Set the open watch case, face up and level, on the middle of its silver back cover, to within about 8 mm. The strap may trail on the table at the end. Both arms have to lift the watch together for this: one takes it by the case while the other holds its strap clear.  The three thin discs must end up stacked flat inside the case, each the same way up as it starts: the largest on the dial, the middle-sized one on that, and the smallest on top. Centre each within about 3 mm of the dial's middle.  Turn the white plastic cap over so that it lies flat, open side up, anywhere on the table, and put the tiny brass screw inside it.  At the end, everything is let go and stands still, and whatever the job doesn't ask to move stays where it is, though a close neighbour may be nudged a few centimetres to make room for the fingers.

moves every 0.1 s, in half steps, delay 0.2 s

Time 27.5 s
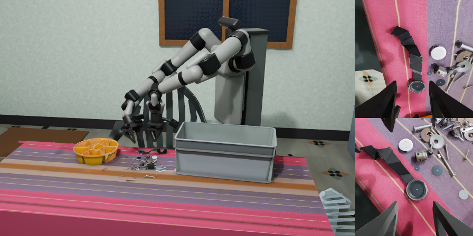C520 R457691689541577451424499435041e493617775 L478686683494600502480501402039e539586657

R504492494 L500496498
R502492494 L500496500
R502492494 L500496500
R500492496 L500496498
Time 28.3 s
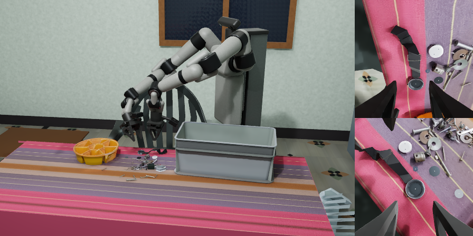C520 R456689689541577451424499435041e493616776 L478685683494600502480501402039e539585657

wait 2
L500498500500498500500e502498498
L500492500504494500500e504496496
L500486498508488498500e508494492
L500478496512482498500e512492488
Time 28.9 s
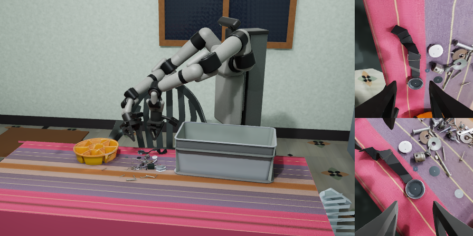C520 R457689689541577451424499435041e493616776 L478684683494600502481501402039e540585657

L500470492514476496500e516490486
L500462488518472496500e522488483
L496452490522470499500e525486481
L492444488524466499500e529484481
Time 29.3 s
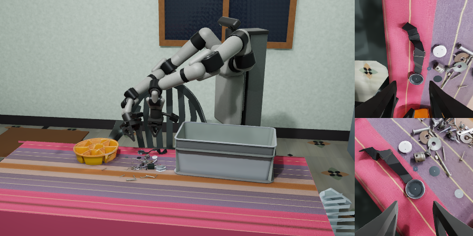C520 R457689689541577451424499435041e493616776 L478679683495599512494512401039e542583654

L490434490528464499500e531482481
L484422488532464499500e533482481
L480410481534464501500e537482479
L479400479536464505500e539480479
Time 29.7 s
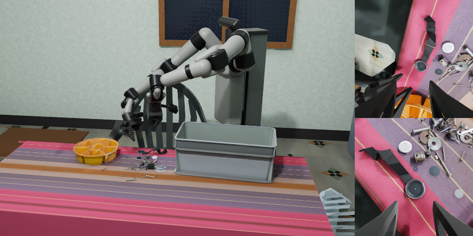C520 R456689689541577451424499435041e493616776 L476666683492595530518531407039e548580650

L477392471536464507500e543478481
L477382467536466507500e542478483
L477372467538468511500e542478485
L479368459538470513500e544478487
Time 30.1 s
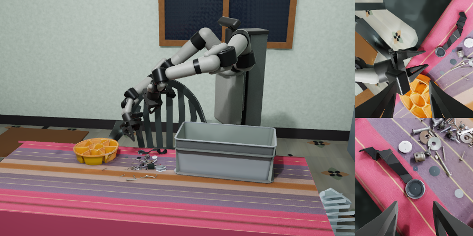C520 R456689689541577451424499435041e493616776 L471644681479583552537556426039e556575646

L485364454536472515500e544478489
L487360452536474517500e542480491
L495360448534478517500e542480493
L501366448529480519500e538482495
